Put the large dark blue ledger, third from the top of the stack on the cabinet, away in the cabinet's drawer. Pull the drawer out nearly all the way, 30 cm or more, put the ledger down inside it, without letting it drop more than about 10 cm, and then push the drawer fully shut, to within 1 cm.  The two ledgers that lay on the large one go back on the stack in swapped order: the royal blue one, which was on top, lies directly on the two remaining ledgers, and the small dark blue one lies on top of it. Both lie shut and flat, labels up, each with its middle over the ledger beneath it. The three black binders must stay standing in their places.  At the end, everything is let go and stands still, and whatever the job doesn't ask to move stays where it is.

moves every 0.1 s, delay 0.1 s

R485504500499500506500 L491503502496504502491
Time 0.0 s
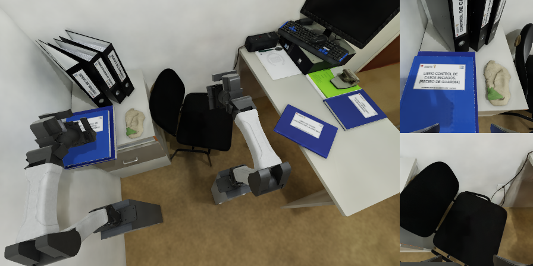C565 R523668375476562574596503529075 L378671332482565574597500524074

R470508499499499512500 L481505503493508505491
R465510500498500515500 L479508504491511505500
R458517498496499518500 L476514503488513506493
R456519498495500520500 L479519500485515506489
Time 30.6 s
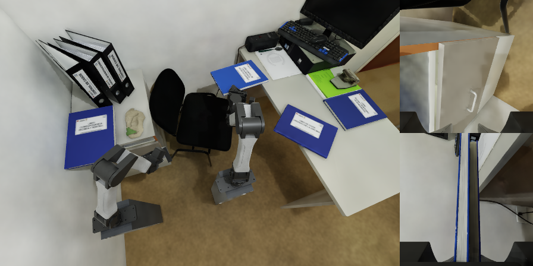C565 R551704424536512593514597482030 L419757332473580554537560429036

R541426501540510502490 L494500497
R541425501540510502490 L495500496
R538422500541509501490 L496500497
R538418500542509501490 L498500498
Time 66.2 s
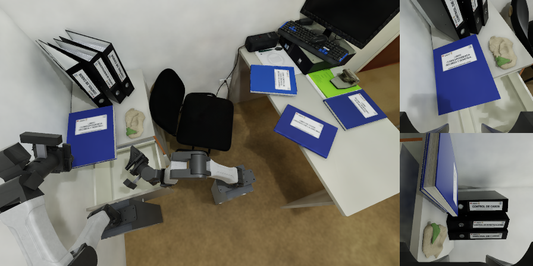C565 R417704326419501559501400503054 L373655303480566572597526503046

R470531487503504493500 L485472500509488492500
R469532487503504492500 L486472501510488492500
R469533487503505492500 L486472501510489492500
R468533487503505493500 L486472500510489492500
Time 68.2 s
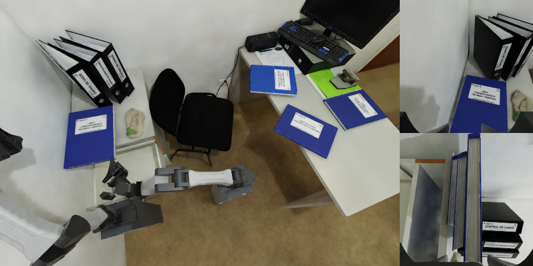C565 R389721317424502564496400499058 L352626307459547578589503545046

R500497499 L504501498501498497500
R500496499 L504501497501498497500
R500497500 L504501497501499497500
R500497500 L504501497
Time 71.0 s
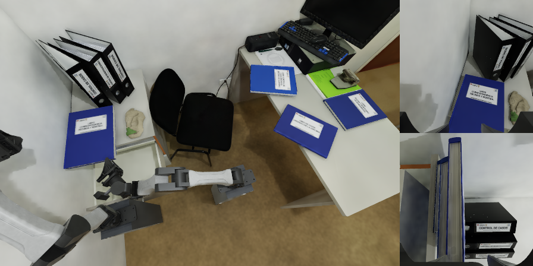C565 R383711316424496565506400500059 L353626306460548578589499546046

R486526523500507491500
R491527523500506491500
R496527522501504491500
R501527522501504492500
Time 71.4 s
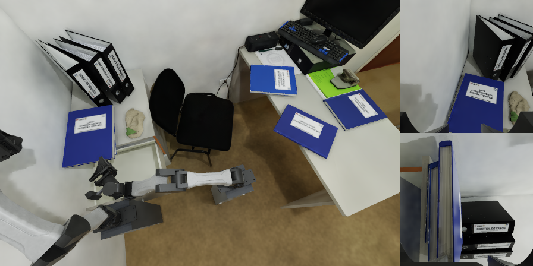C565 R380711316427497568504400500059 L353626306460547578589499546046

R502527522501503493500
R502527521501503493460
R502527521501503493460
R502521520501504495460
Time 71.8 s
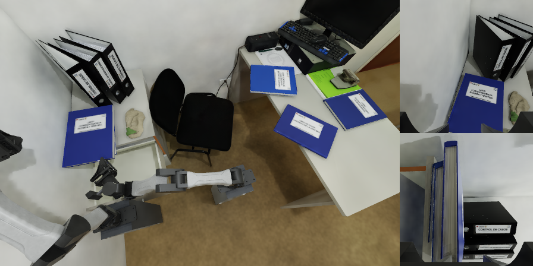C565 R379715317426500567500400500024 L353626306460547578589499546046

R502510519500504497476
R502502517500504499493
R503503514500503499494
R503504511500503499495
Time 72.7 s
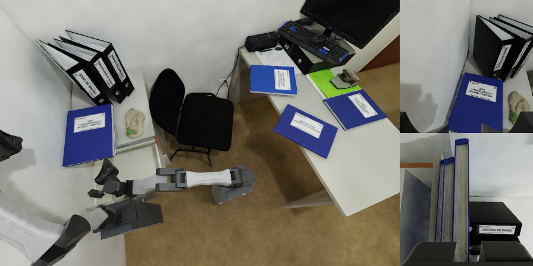C565 R379717319425500566500400499003 L353626306460547578589499546046

R534505486500505498498
R537505479499505498498
R538505473499505499498
R531504475499506499498
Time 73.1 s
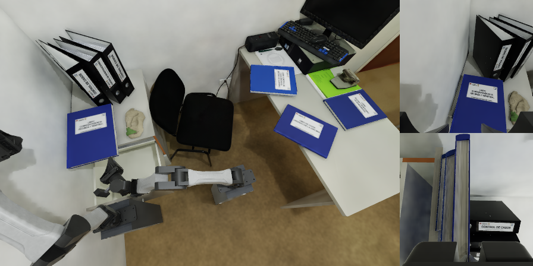C565 R386717320426501567498400499001 L353626306460547578589499546046

R520502474499503500500
R508489477499501504500
R504486481499500505500
R500500500500500500500
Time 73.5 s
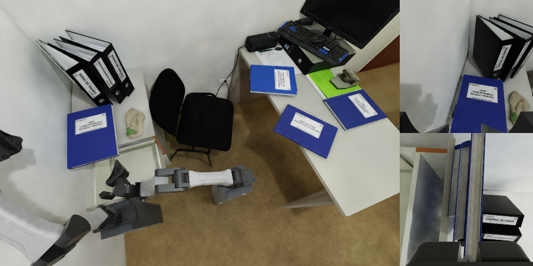C565 R392721317429504571493400499000 L353626306460547578589499546046

R500500500
hold
R499500496
R499500494
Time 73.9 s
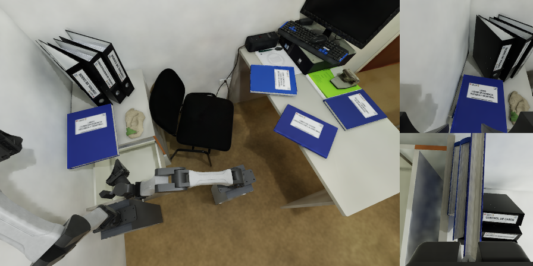C565 R392721318430504571493400499000 L353626306460547578589499546046

R499500493
R499500493
R502498494500496501519
R505497498499494501519
R507495501499491502536
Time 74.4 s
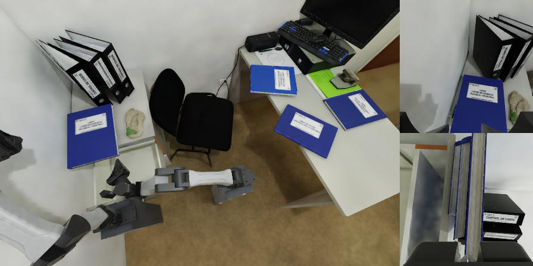C565 R393724318429506570491400498022 L353626306460547578589499546046

R504484501498490505516
R500471502497490510527
R498465505497490512514
R492467508497492512513
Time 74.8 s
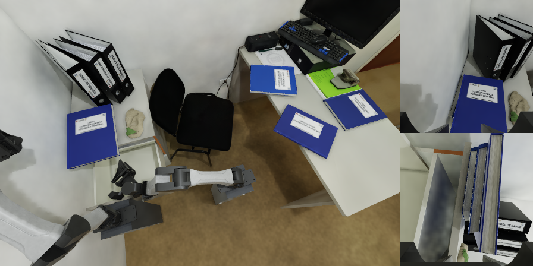C565 R397726318423508563488401499058 L353626306460547578589499546046

R487472510498494510500
R483478510499496507500
R482480509499498506500
R482483507499498505500
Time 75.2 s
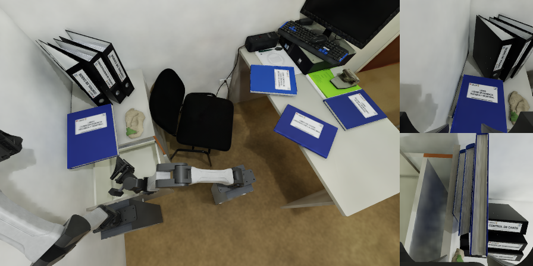C565 R394721322420504560495400499057 L353626306460547578589499546046

R488492505
R491501505
R492506506
R490506507
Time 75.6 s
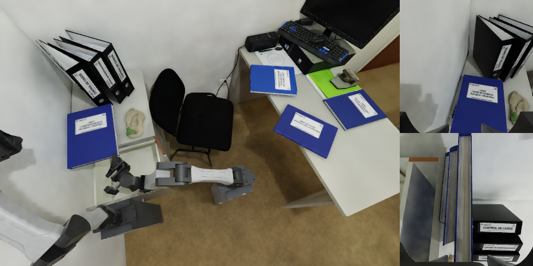C565 R391718323419501559498400500057 L353626306460547578589499546046

R490507508
R492511507
R495514506500500497500
R496513504500500497500
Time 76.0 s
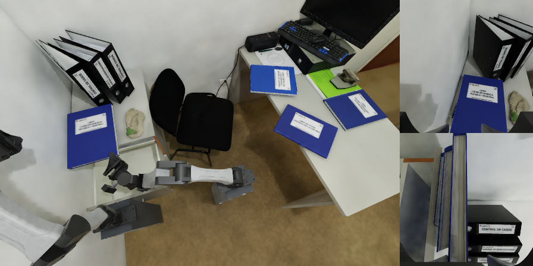C565 R388716324419500559500400500057 L353626306460547578589499546046

R497512503
R498511502
R498510502500500498460
R498510502500500498460
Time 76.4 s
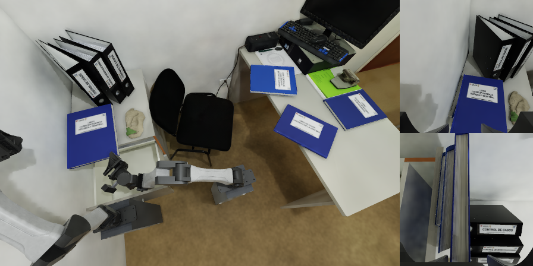C565 R388717324420501559499400500045 L353626306460547578589499546046

R499509502500500498460
R499499502500500500474
R499499502500500500476
R499499502500500500476
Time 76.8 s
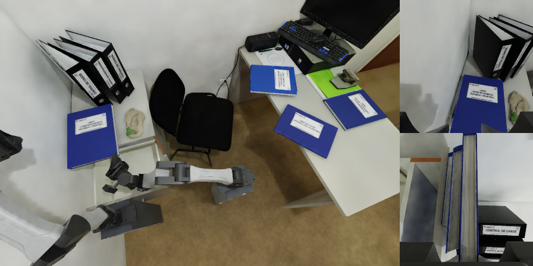C565 R388720324419502559497400500025 L353626306460547578589499546046

R499499502500500500476
R499499502
R499499502
R500499502
hold
R500499502
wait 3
R500499501500500500520
R500499501500500500520
R500499501500500500519
hold
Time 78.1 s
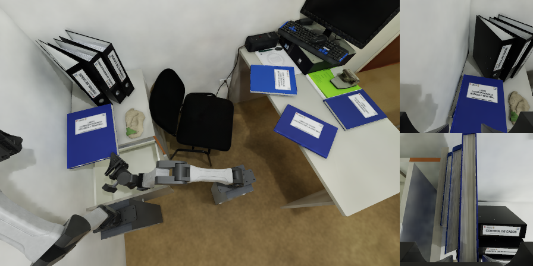C565 R388720327420502559497400500045 L353626306460547578589499546046

R500500493
R500500490
R500500493
R500500493
R498500496
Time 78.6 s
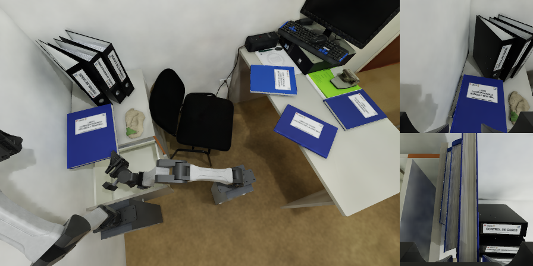C565 R388720327420502560497400500044 L353626306460547578589499546046

R496500499
R495500503
R496501504
R499505504
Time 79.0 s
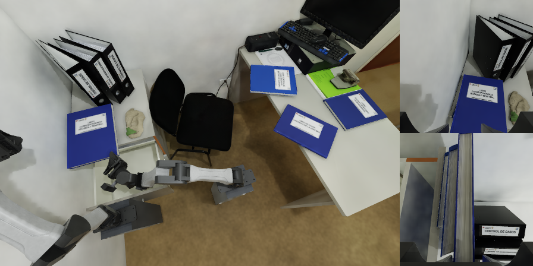C565 R386718326419501559498400500044 L353626306460547578589499546046

R501508504
R501508504
R501508504
R501507503
R501504502500500499460
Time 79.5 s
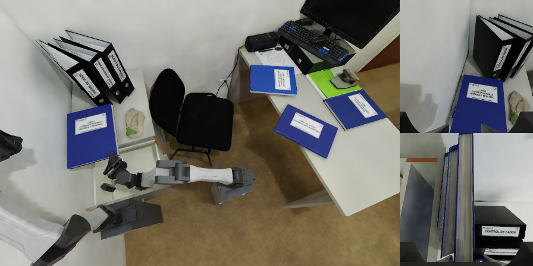C565 R386719326419502559497400500044 L353626306460547578589499546046

R500501501500500500460
R500499501500500500470
R500499502500500500475
R500499502500500500475
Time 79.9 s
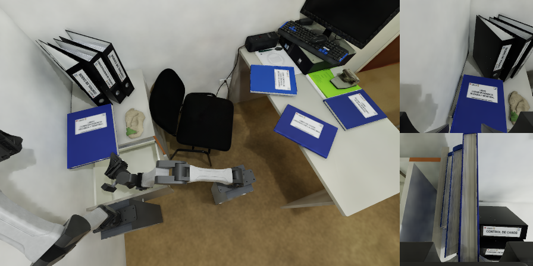C565 R386720326419503559497400500025 L353626306460547578589499546046

R500499501500500500475
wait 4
R506499497
R512499492
R518499488
R523499484
R526499482
R527499479500503499490
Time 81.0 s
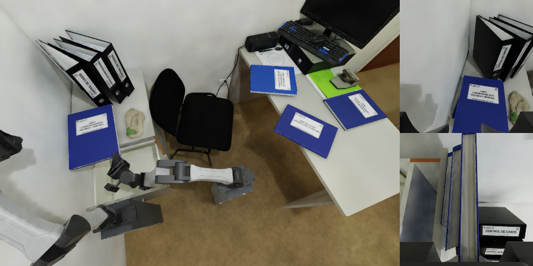C565 R390720325418501557498400500025 L353626306460547578589499546046

R521499481500504499490
R520499480500504499490
R520498480500503499490
R522498480500503498490
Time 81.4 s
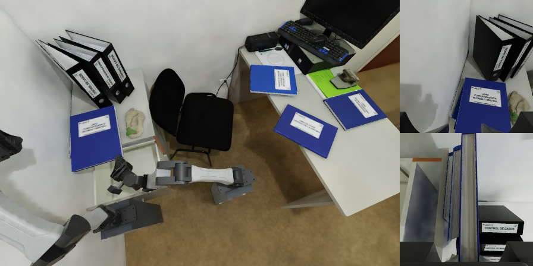C565 R394720323418501557499400500025 L353626306460547578589499546046

R518498481500503498490
R516498482500503498490
R515498483500503498490
R517498483500503498490
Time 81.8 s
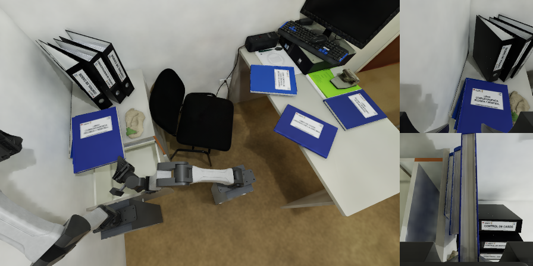C565 R397720321418501557499400500025 L353626306460547578589499546046

R517498482500503498490
R518498482500503498490
R515498483
R513498485
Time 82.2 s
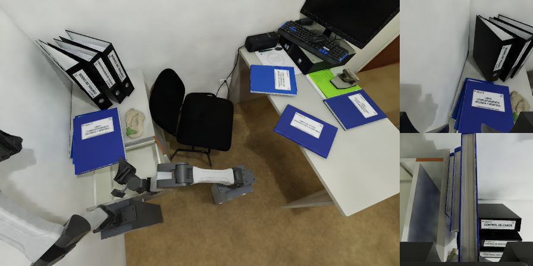C565 R399720319418501558499400500025 L353626306460547578589499546046

R511498487
R510498488
R510498488
R510498488
R510498488
R510498488
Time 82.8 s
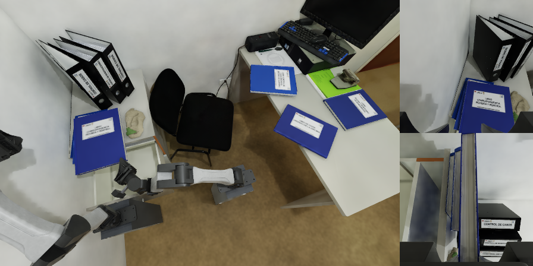C565 R399720318418501558499400500025 L353626306460547578589499546046

R508498489
R505498493
R502498498
R500498501
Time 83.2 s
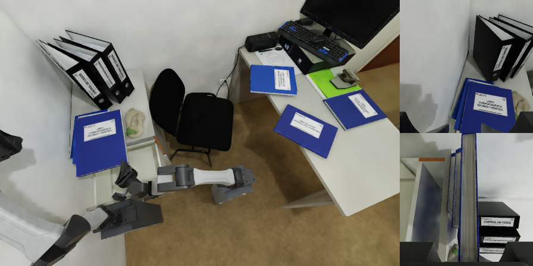C565 R402720315420502559498400500025 L353626306460547578589499546046

R499498501
R499498501
R499498501
R499498501
R499498501
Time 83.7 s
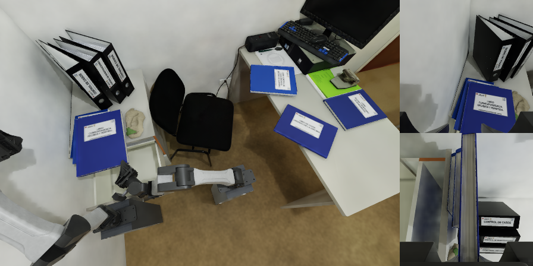C565 R402720315420502559498400501025 L353626306460547578589499546046

hold
hold
hold
hold
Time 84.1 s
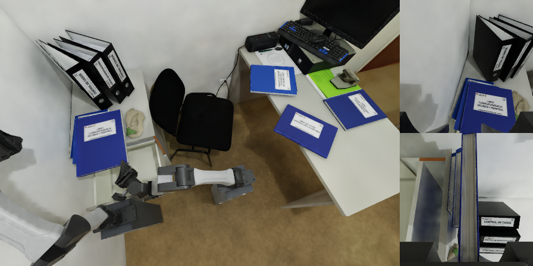C565 R402720315420502560497400501025 L353626306460547578589499546046

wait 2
R499499501501499500532
R499499501501499500532
R499499501501499500530
R499497501498499504509
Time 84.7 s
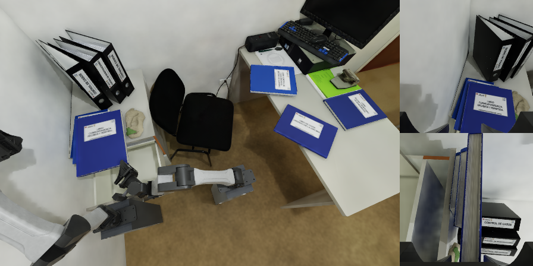C565 R402720315420505560493400498053 L353626306460547578589499546046

R498495501497499506500
R498495501497499506500
R498495500497499506500
R499495500498499505500
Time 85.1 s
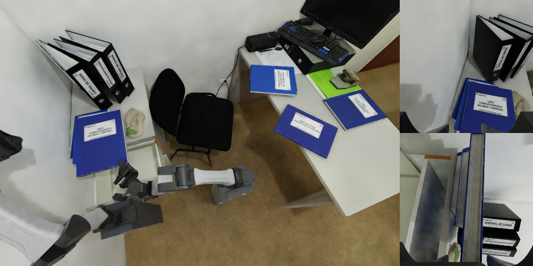C565 R402720315420504560493400498056 L353626306460547578589499546046

R499496500498500504500
R499498500499500503500
R491499502499503502500
R482499505500507501500
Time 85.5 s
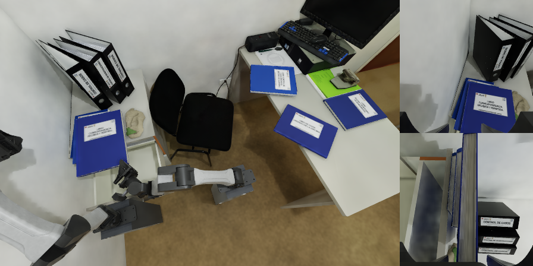C565 R402719315420502560497400500056 L353626306460547578589499546046

R475501508500510500500
R476513509501512496500
R484512510501510496500
R489513512501509495500
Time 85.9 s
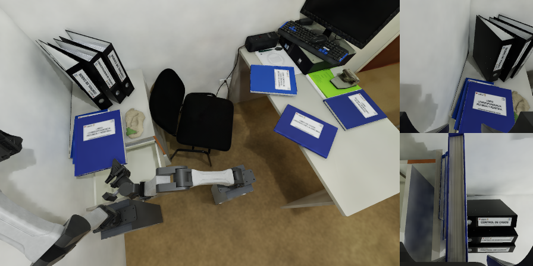C565 R393716315424499566502400501057 L353626306460547578589499546046

R492513513502507495500
R491513513502507496500
R493513514502506496500
R495513515502505495500
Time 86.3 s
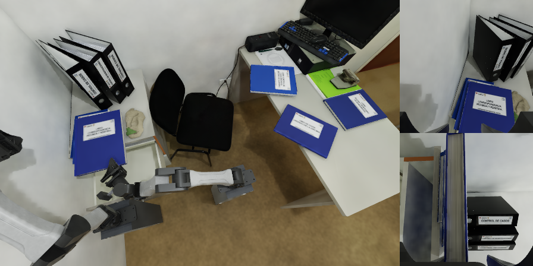C565 R390716316427500568502400501057 L353626306460547578589499546046

R496513516502504495500
R495513517502503496500
R495513518502503496500
R497513516502503496500
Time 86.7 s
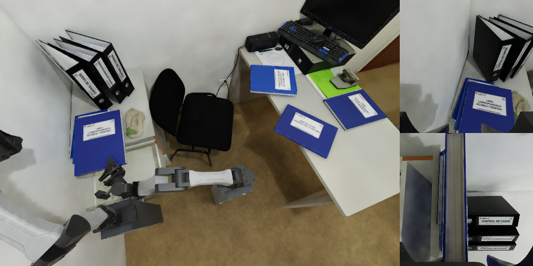C565 R388716318428500569501400501057 L353626306460547578589499546046

R498513514502503496500
R499513512501503496500
R500513512501503496500
R500513511502503496460
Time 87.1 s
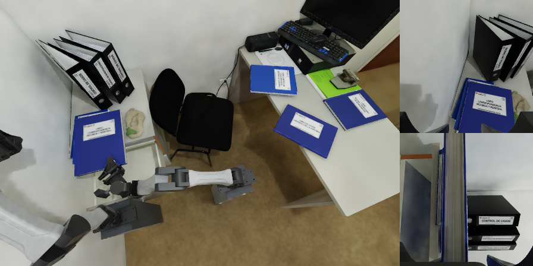C565 R388716319428500569501400501057 L353626306460547578589499546046

R500513511502502496460
R500507510501502498460
R500498510501502499474
R500498509501502499475
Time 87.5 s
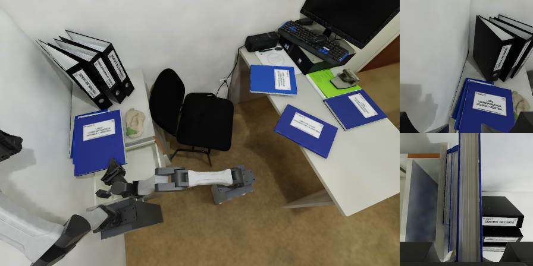C565 R387720319428502569498400501026 L353626306460547578589499546046

R501499509501502499475
R501499507
R502499505
R503499503
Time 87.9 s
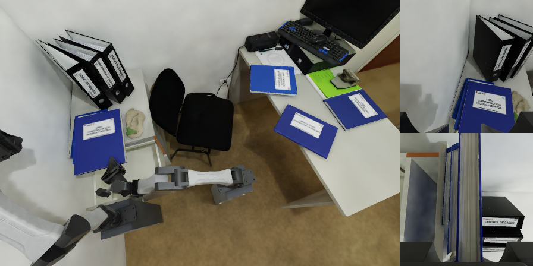C565 R387720320428502569498400500026 L353626306460547578589499546046

R503499502
R503499502
R503499502
R503499502
R503499502
R503485502502502505490
R503471501503501511490
R504455500504501515490
R504440499504501519490
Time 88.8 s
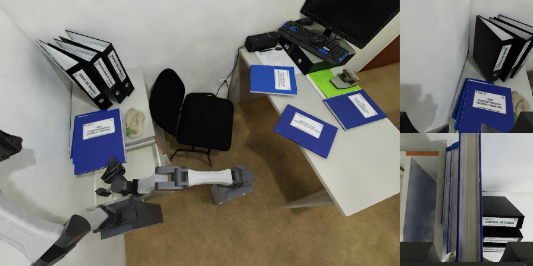C565 R387719321428501570497400499026 L353626306460547578589499546046

R507423495504500519490
R506424493503500519490
R505425493503500519490
R503426492503500519490
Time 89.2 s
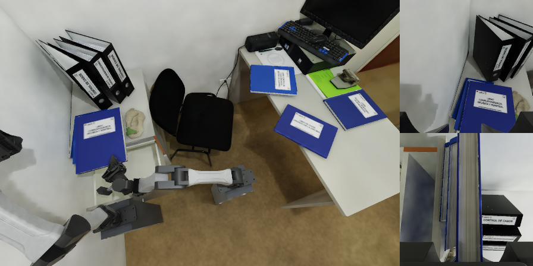C565 R388719322429501570497400499026 L353626306460547578589499546046

R502426491503500519490
R502426491502500519490
R502426491502500519490
R502427492502500519490
R504411489501499521490
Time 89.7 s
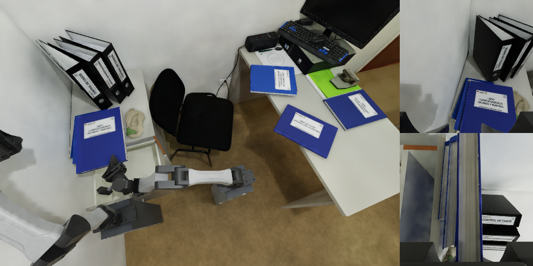C565 R389717322429501571495400496026 L353626306460547578589499546046

R502415489500498522490
R499422488498497524490
R496429488496496528490
R502417486493493527490
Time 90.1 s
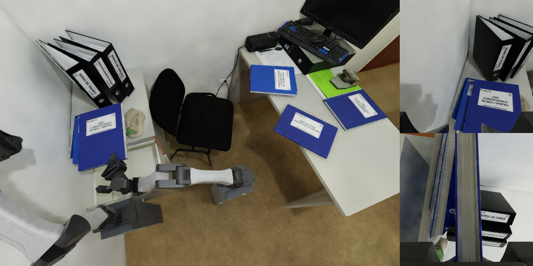C565 R392712323433502574488401492026 L353626306460547578589499546046

R500418486493492528490
R498417486493492530490
R492423486493492533490
R499413485491491531490
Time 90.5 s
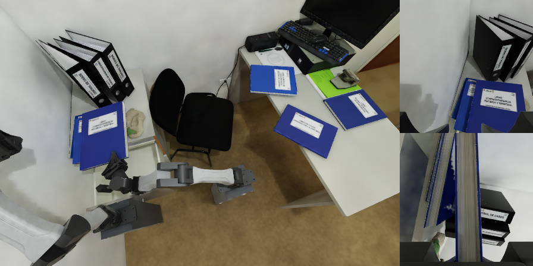C565 R394707324433505574485401492027 L353626306460547578589499546046

R500418485491491530490
R498421485491491531490
R492424485491492535490
R491430485492492535490
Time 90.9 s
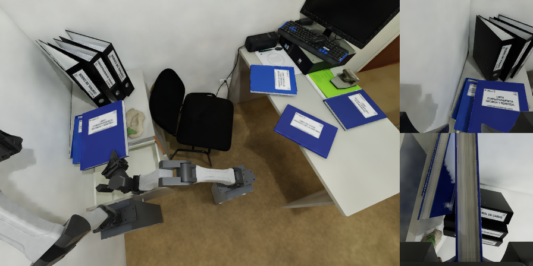C565 R396703324433508573481402493027 L353626306460547578589499546046

R507419487488491530490
R508420487488491530490
R506423488489492530490
R513414492486494529490
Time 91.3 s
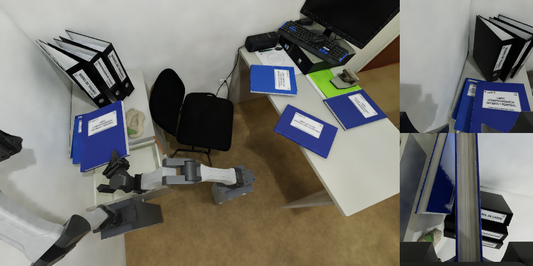C565 R399697322430511570481402497028 L353626306460547578589499546046

R510427493488494527490
R525425496485493520490
R534420500483494517490
R526432498484494517490
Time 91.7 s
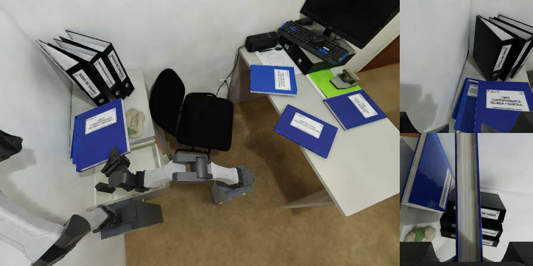C565 R407686321426518565479402504028 L353626306460547578589499546046

R530428501483495516490
R532425505482496515490
R543424507480495510490
R531437506484498512490
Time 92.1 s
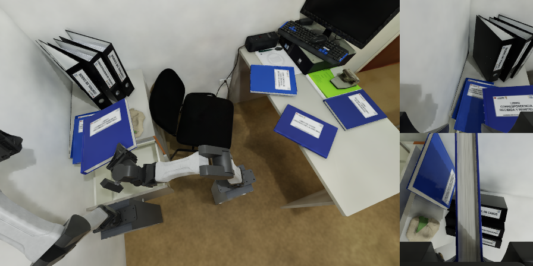C565 R420672321424534555470406515028 L353626306460547578589499546046

R532435508484500512490
R531435508484500511490
R536430507482498507490
R522433505486500511490
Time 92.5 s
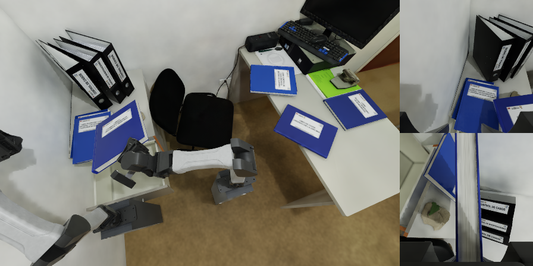C565 R436664323427551546456414526028 L353626306460547578589499546046

R520425499486501514490
R518420495486502515490
R506427495488503518490
R506434487488505516490
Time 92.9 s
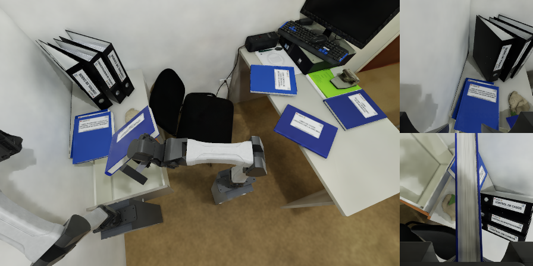C565 R448654321433565536445424535028 L353626306460547578589499546046

R506443481488506513490
R502452481490507511490
R498465472489508508490
R491480465489509505490
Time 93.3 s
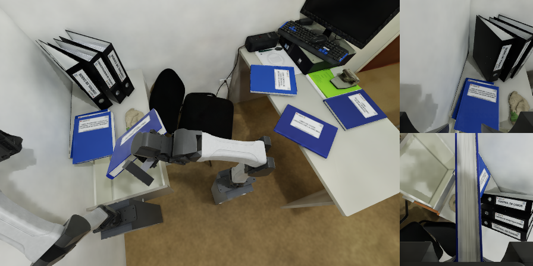C565 R458642315434569531444428541028 L353626306460547578589499546046

R487489460488510502490
R482502458488511500490
R481510460489513498490
R480511471492514500490
